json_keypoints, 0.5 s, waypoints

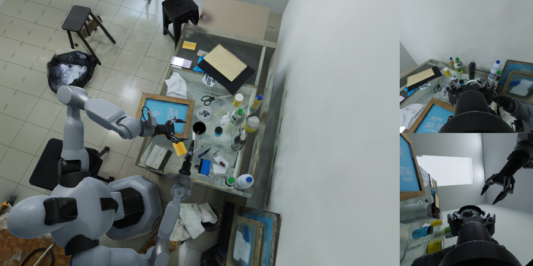R 606 200 293, 51 81 29, -7 -30 95, 86. L 583 235 383, 82 -11 -56, -13 -99 0, 90. Camera 552 -99 1441, 8 28 -96, 96 -28 0
{"right": {"points": [545.3, 102.7, 257.8, 610.0, 215.8, 242.0, 602.9, 184.1, 343.1]}, "left": {"points": [484.6, 248.1, 450.5, 576.1, 180.9, 383.3, 590.1, 289.8, 383.1]}}

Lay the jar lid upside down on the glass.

{"right": {"points": [545.6, 103.7, 260.1, 583.9, 219.8, 282.9, 630.0, 181.1, 308.7]}, "left": {"points": [484.5, 247.9, 450.4, 576.0, 180.6, 383.2, 590.1, 289.5, 383.0]}}
